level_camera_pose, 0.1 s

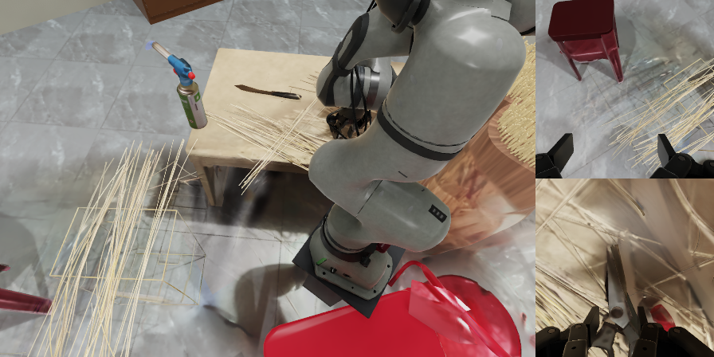R 252 766 617, -1 100 0, 99 1 15, 44. L -497 418 -85, -38 88 29, 61 0 79, 88. Camera 1219, 0 86 50, 100 0 0
R563692404499600500599501515044 L376605229462588529561500579088

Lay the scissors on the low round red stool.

R564695404500600500599500515044
